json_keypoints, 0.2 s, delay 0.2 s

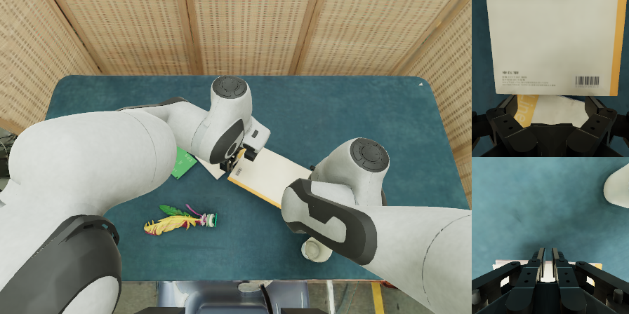R 406 -207 86, 4 8 -100, -87 49 1, 10. L 526 -8 72, -5 -6 -100, -87 49 2, 85. Camera 211 0 851, 37 0 -93, 1 -100 1
{"right": {"points": [402.0, -216.1, 205.9, 419.6, -214.1, 86.3, 393.3, -199.3, 86.5]}, "left": {"points": [531.7, -1.0, 191.9, 480.0, 17.8, 73.0, 571.4, -33.6, 71.4]}}

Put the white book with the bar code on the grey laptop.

{"right": {"points": [429.1, -138.6, 205.9, 447.5, -134.9, 86.4, 419.9, -122.9, 86.3]}, "left": {"points": [514.0, 58.7, 191.9, 461.6, 68.9, 72.3, 558.2, 27.8, 72.5]}}
